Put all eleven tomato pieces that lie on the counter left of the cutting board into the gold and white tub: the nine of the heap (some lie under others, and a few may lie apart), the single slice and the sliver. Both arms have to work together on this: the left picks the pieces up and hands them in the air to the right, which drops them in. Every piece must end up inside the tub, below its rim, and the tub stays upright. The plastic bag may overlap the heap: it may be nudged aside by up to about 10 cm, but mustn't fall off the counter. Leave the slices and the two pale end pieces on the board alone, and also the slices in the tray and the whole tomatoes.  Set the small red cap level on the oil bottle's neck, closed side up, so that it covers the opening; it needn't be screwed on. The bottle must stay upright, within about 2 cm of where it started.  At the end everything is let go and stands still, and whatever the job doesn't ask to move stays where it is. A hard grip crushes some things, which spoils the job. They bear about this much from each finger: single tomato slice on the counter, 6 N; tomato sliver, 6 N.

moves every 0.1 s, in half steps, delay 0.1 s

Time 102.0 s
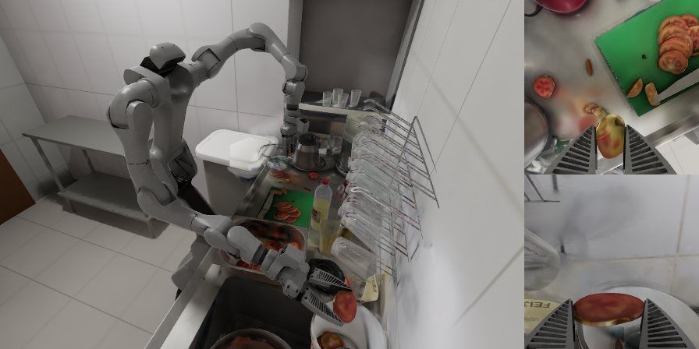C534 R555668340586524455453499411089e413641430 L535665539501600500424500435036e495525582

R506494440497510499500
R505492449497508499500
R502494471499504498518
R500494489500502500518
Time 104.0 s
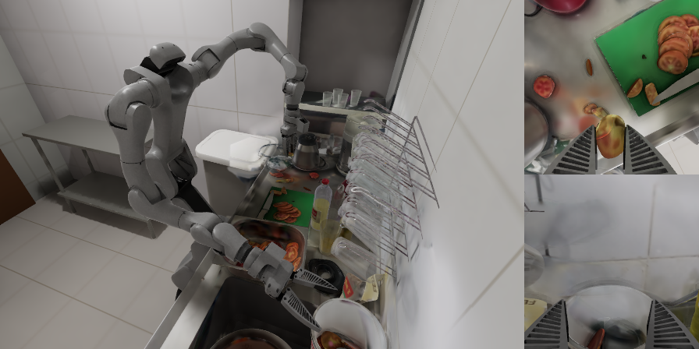C534 R542665338583522449448498414106e403644434 L535665539501600499424500435036e495525582

R488504509
R488502507
R488504507
R488504507
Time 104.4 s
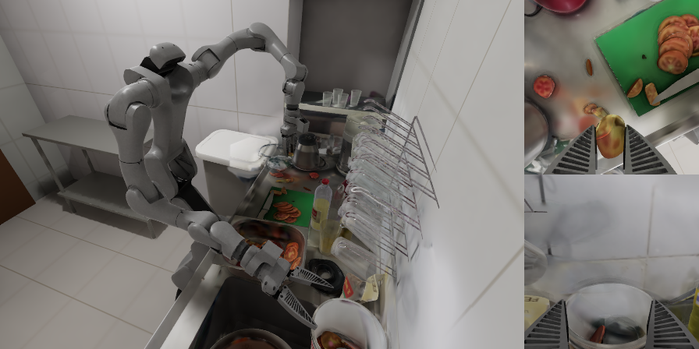C534 R539665340583522449448498414106e400644435 L535665539501600499424500435036e495525582

R493504505
R496504501
R498504501
R498504501
R498504501
hold
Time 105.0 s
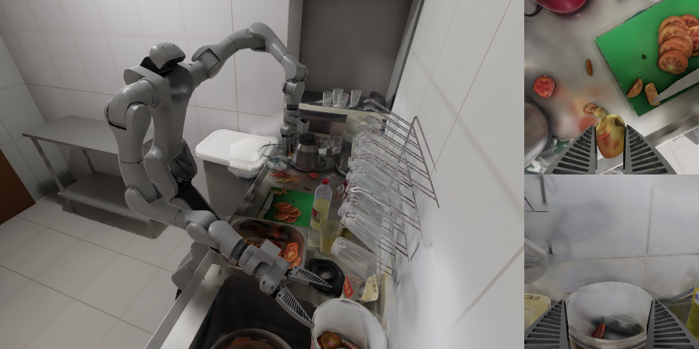C534 R538665340583523449448498414106e399644436 L535665539501600499424500435036e495525582

hold
R506500517500496500500e497500503
R529500566498486501500e489502506
R558502639494472502500e481502511
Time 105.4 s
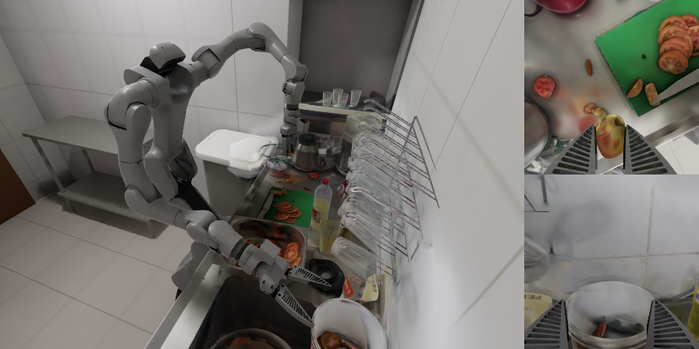C534 R540665344584523451450498413106e398644437 L535665539501600499424500435036e495525582

R571504702491458503500e470502516
R568506757491448503500e462502518
R549508804491440503500e452500520
R518510841494434500500e444498521
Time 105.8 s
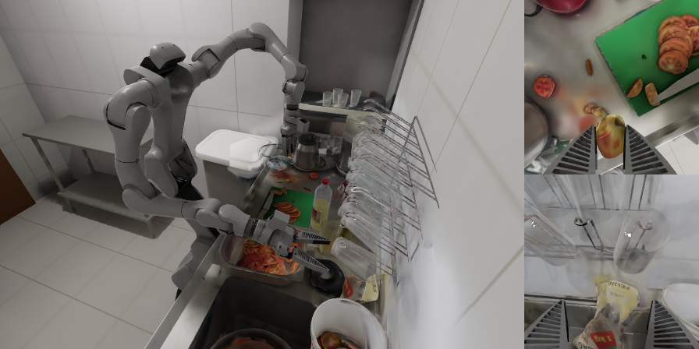C534 R553667391595524479480493402106e392644440 L535665539501600499424500435036e495525582

R479510862497432499500e439494520
R475504710498462501500e462496512
R453498705500462500500e461494510
R413494795502444499500e447490513
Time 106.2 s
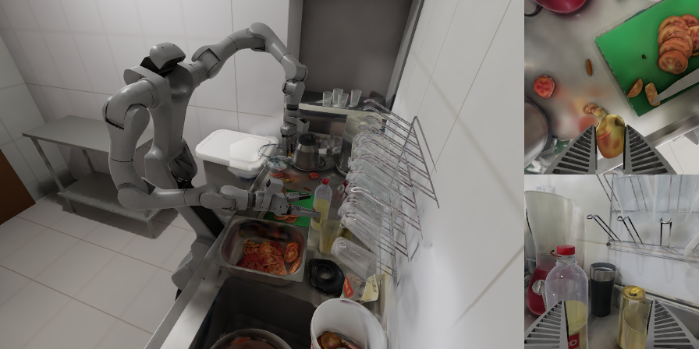C534 R549669451596524517519492402106e383644444 L535665539501600499424500435036e495525582

R433496698502462499500e463492509
R424488669504468499500e464492507
R389476725506456498500e456488508
R373468722507456497500e454486509
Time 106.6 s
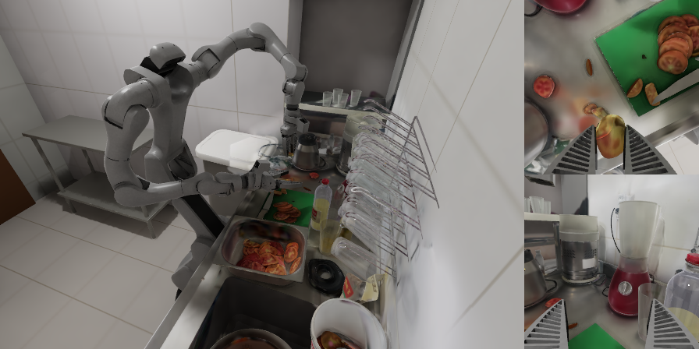C534 R532667498586523546548496413106e375642446 L535665539501600499424500435036e495525582

R398470655507468497500e463488505
R435480590506482498500e477492502
R474490533501492497500e489496500
R494496507
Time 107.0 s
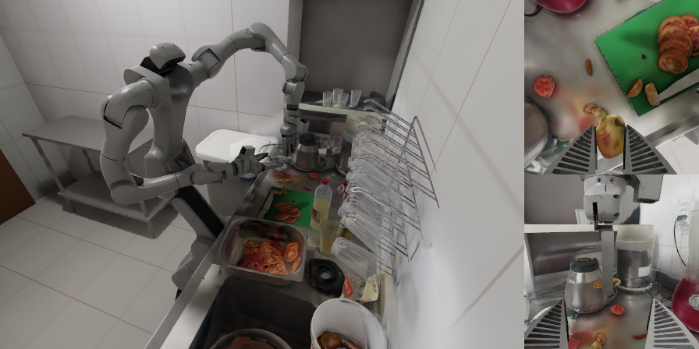C534 R514663526575520563564500424106e368640447 L535665539501600499424500435036e495525582

hold
hold
hold
hold
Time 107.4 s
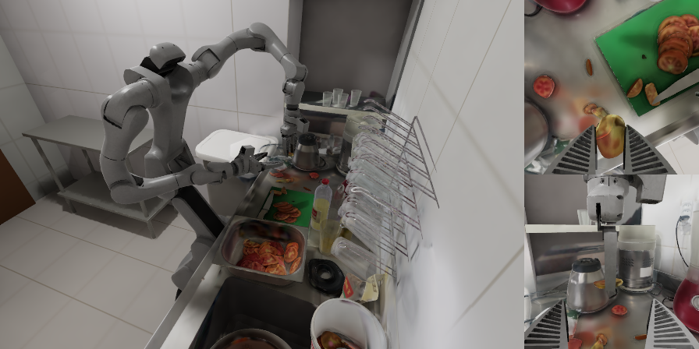C534 R514662526575520564565499424106e368640447 L535665539501600499424500435036e495525582

hold
hold
hold
hold
R516504515497500499465
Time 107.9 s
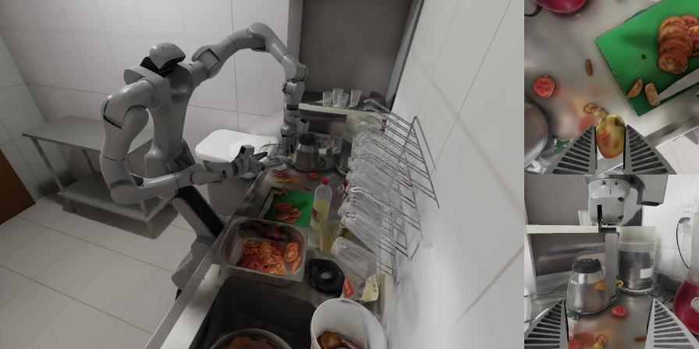C534 R514662526575519564565498424106e369640448 L535665539501600499424500435036e495525582

R533506531495500498465
R545504535496500495485
R548506531496500495500
R549500533496500495500
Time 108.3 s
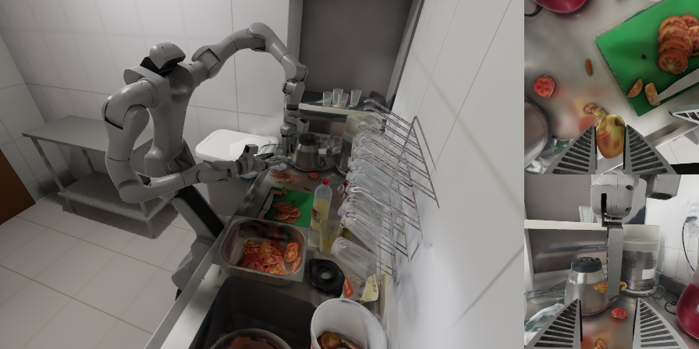C534 R519664532575520564565495425070e374642451 L535665539501600499424500435036e495525582

R549498535496500495500
R547500534496500495500
R546498532496498495500
R540496528
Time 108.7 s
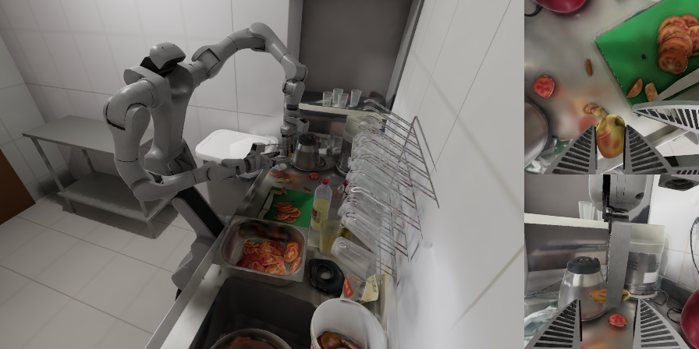C534 R528666539575520563566491425070e383643455 L535665539501600499424500435036e495525582

R534496524
R524498519
R518496513
R511496507499500498485
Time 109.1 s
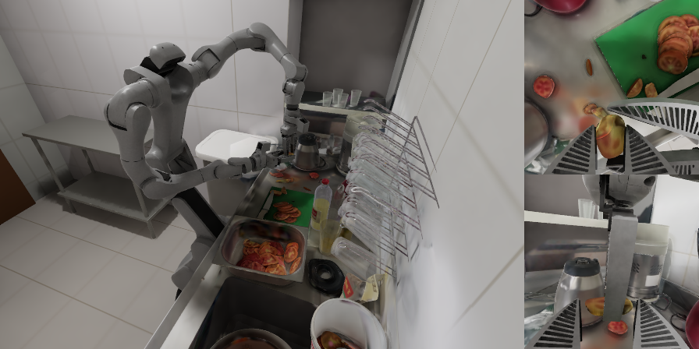C534 R533667543575520564566490426070e390643457 L535665539501600499424500435036e495525582

R506496504499500498485
R503496501500502500494
R503496501
R503496501
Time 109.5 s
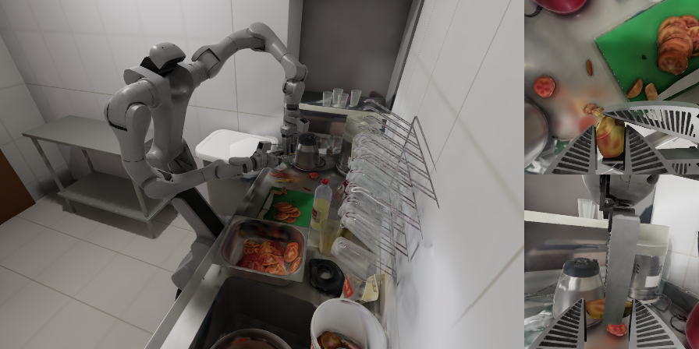C534 R534667543575520563566490426058e391643458 L535665539501600499424500435036e495525582

R503496501
R503496501 L498500501501500502515
R503496501 L498500501501500502515
L501500502500500500509
